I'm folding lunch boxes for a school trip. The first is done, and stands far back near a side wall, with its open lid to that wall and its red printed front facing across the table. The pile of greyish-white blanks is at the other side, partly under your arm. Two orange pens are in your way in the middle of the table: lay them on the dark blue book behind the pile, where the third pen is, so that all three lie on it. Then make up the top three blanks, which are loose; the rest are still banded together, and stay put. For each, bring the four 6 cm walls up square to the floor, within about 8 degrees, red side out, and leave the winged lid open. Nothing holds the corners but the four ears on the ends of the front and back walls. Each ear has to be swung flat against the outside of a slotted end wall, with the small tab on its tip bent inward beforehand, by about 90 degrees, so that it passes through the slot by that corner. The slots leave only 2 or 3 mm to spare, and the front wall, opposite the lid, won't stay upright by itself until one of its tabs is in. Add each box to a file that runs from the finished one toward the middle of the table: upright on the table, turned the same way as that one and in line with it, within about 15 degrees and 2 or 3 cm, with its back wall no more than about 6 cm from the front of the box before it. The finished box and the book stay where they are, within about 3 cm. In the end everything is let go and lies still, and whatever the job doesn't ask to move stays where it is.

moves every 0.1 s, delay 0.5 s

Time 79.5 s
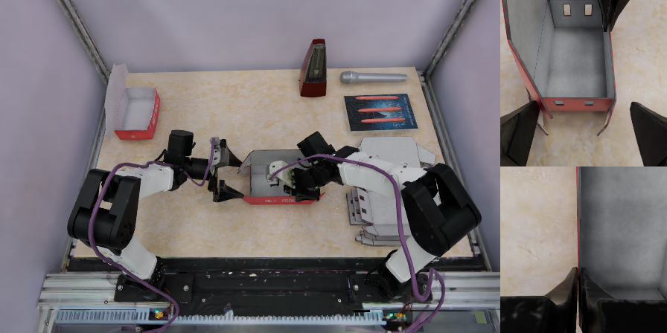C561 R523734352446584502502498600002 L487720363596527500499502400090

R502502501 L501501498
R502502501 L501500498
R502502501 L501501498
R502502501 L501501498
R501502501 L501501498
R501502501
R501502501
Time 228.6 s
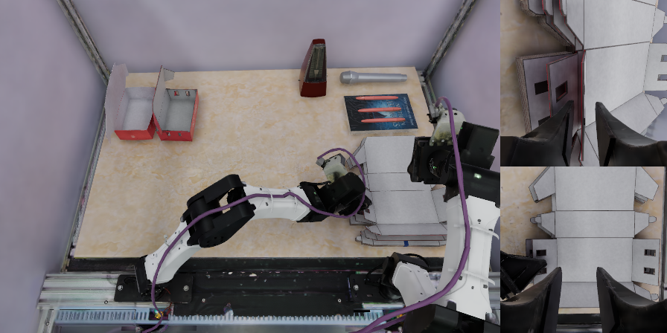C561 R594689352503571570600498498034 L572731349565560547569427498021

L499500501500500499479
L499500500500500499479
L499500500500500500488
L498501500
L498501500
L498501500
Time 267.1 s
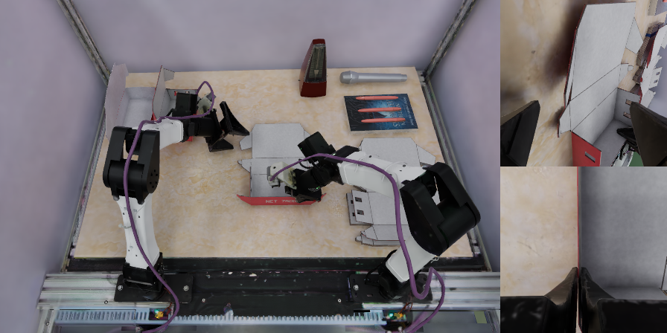C561 R525735352448585501500499600002 L483730403577555532558419499089

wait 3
L510507501
L521512504
L529511505500499500500
L535511504
L526501501505502500500
L517488500513505499500
L507482499518508499500
L502479494520510500500
L500474492521512500500
L501470491522513499500
L502468489523514498500
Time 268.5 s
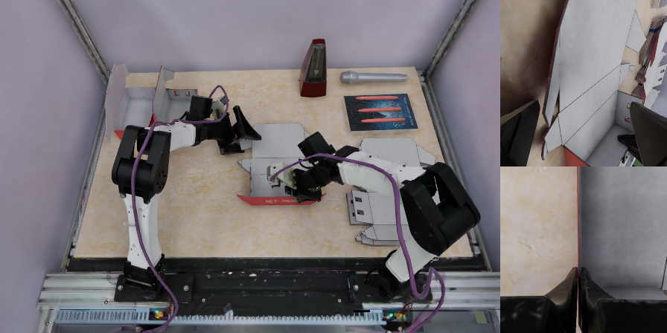C561 R525735352448585501500499600002 L492733401578555529559419496089

L502469487523515497500
L502470486523515497500
L503469486523516497500
L504470484523516496500
L503471482523517496500
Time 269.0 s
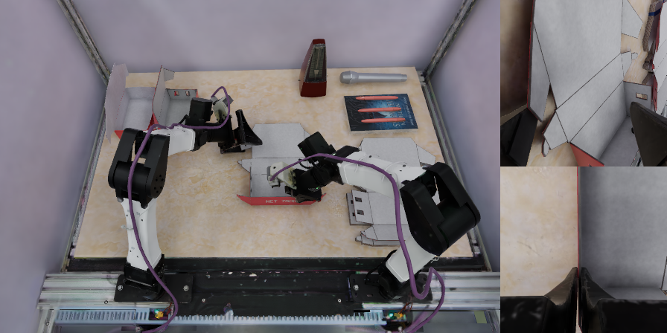C561 R525735352448585501500499600002 L492730398581551530558423475089

L503472481523517496500
L503472481523517496500
L503474480522517496500
L502476479522517496500
L502477478522518496500
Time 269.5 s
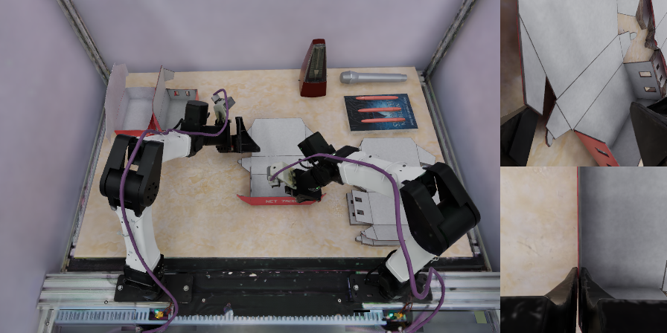C561 R525735352448585501500499600002 L491726392585545528553431451090

L502478478522518496500
L502480477522518496500
L501482477522518496500
L500484477522517496500
L500484477522517496500
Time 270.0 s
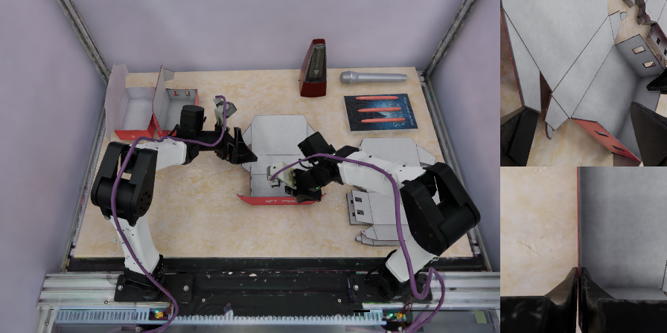C561 R525735352448585501501499600002 L490723386589540523543444429090

L500486478521517496500
L499488478520517496500
L499490478519517496500
L498491477518516497500
L498493476517516497500
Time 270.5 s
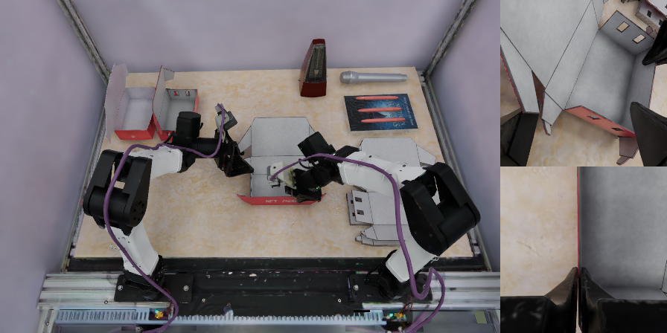C561 R525735352448585501501499600002 L489721378592535516530461413090

L497494478515515497500
L498495480513513497500
L498495482510512496500
L498494484507509496500
L499494484504508496500
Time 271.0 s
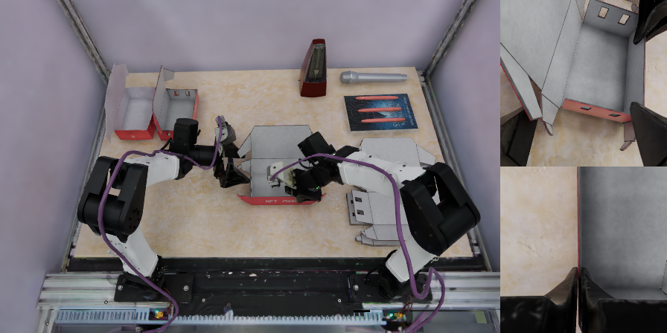C561 R525735352448585501501499600002 L489721373594532509515482403090

L499494483502506497500
L500494483501505497500
L500493485500504497500
L501493488498504497500
L501493491498504497500
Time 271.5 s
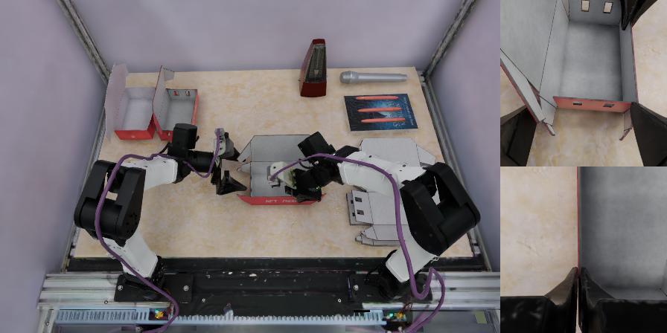C561 R525735352448585501501499600002 L488721368595531503503498400090

L502493492498504497500
L502493492497503497500
L502493493497503497500
L502493493497503497500
L501494495498502498500
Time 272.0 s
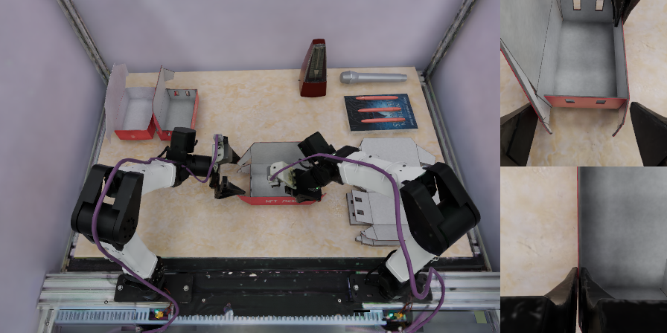C561 R525735352448585501501499600002 L487721366595530502501502400090

L501495497
L500497500
L500499502
L500500502
L500500502
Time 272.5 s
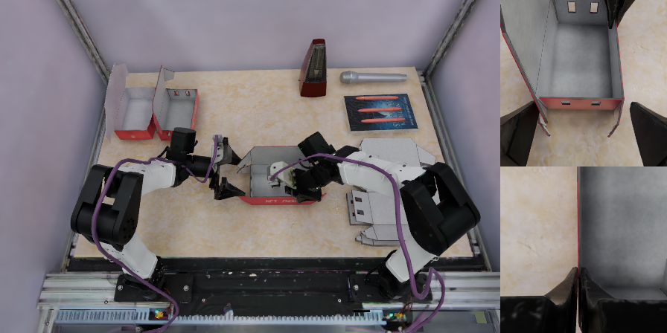C561 R525735352448585501501499600002 L487721364596529499499500400090

L500500502
L500500502
L500500502
L500500502
L500500502
L500500502
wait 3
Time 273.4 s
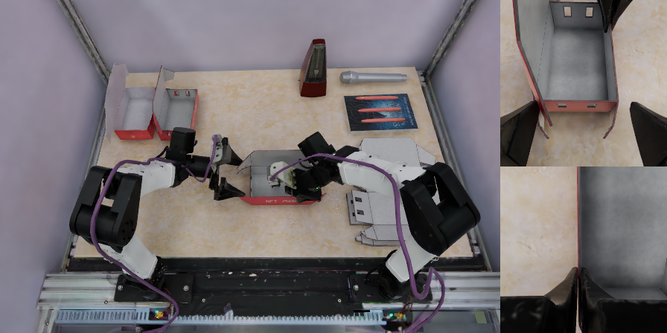C561 R525735352448585501501499600002 L487720363596528498498500400090

hold
L488498510500499496500
L476495519500498492500
L477496518500498492500
L470507510500494495500
L469516498499492498500
L471517495500492499500
L478524494501494499500
L490523494503498499500
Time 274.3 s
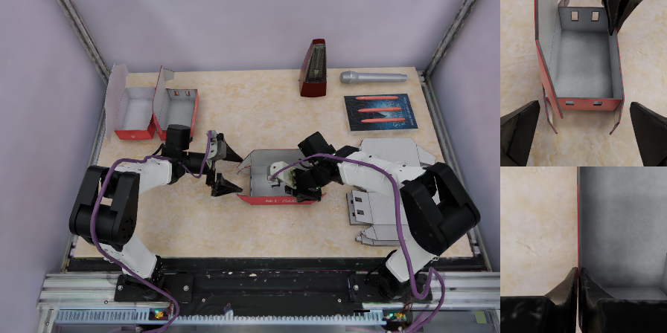C561 R525735352448585502501499600002 L484717368597524501501500400090

L496525492504500499500
L496527493
L499526494
L501521495501501500500
L503518495501502500500
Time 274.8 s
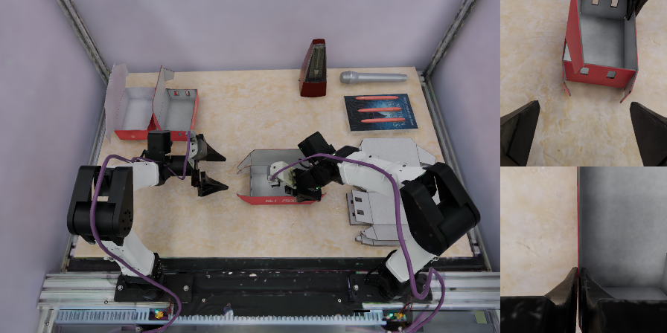C561 R525735352448585502501499600002 L474721369597522510511497401090

L505517494
L506517493500503500500
L507517492500503500500
L507516491499504500500
L506514491499503500500
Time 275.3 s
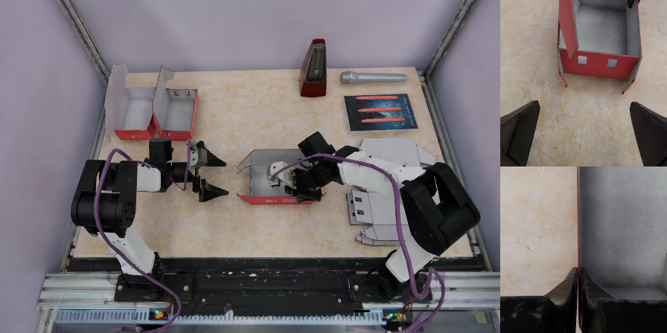C561 R525735352448585502501499600002 L474727368597521511511500401090

L504511492
L503509493
L502509492
L502509492
L502509492
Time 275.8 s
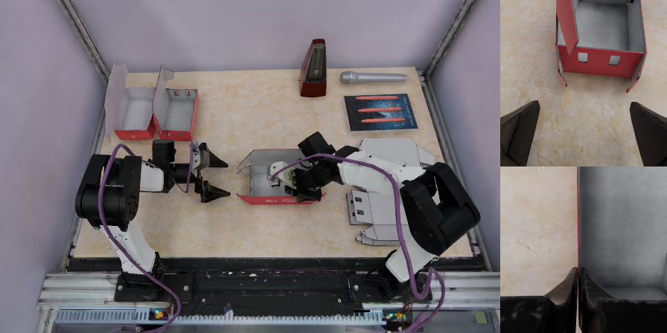C561 R525735352448585502501499600002 L475730369597520509509500400090

L502509492
L501507493
L500504496
hold
hold
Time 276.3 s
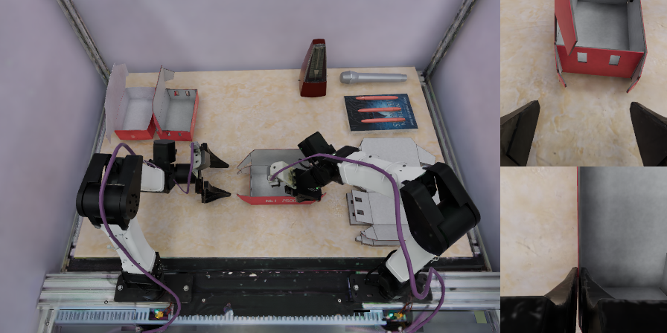C561 R525735352448585502501499600002 L475731369598520509509501400090

hold
hold
L505501499499502500500
L509502498499503501500
L509502499500503501500
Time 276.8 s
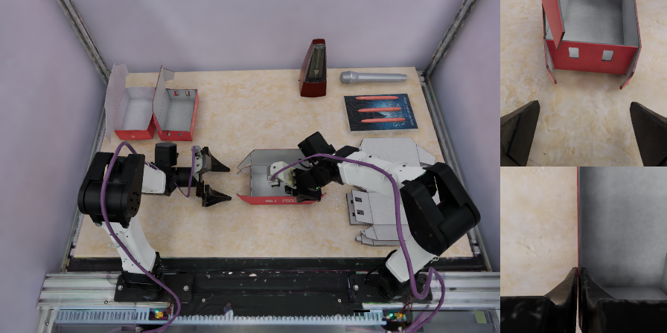C561 R525735352448585502501499600002 L476733367598521507508500400090

L510500501500503500500
L508499504500503500500
L507498506
L508496507
L508496506501502500500
L509496505501503500500
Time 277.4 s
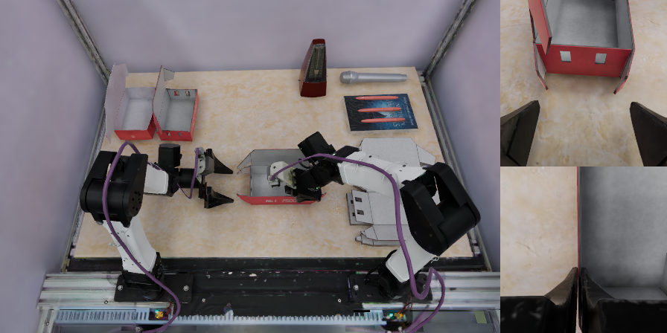C561 R525735352448585502501499600002 L478734365598521504504499400090

L510496506500503500500
L507496506
L504497505
L502497505
L502497505
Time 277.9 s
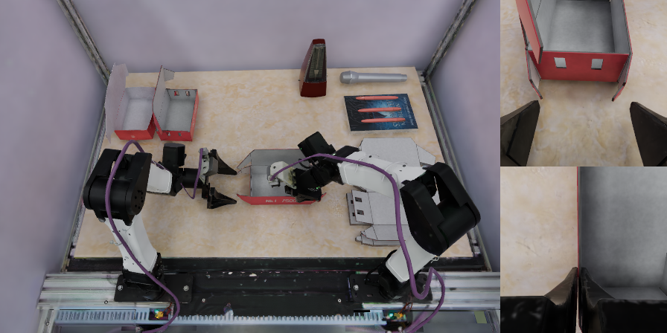C561 R525735352448585502501499600002 L481734364598521501501499400090

L502497504
L502497504
L501498504
L500499503
hold
hold
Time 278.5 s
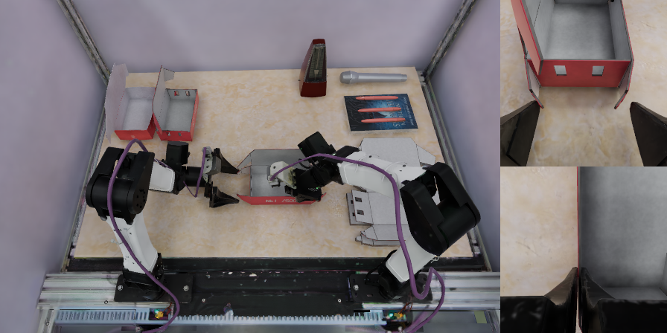C561 R525735352448585502501499600002 L482734365598520499499500400090

L499500500500500501460
L500500500500500500460
L500500500500500500471
hold
hold
